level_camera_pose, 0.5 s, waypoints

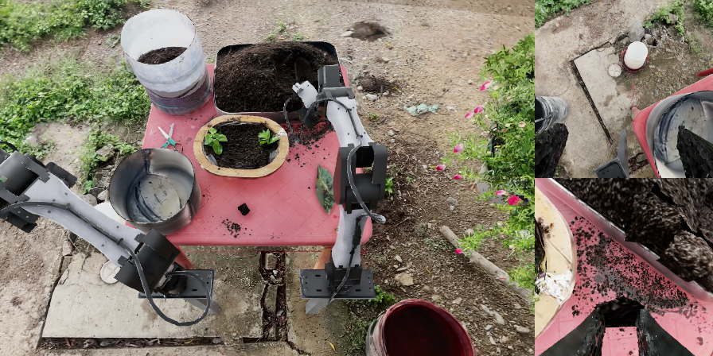R 115 816 659, -30 84 45, 79 -4 61, 27. L -502 650 293, -44 87 24, 48 0 88, 94. Camera 962, -1 88 47, 100 1 0
R529704415470584545579496561027 L374662323456587524548500588094

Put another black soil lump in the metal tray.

R535711457488573567598499519024 L374663323457587524548500588094
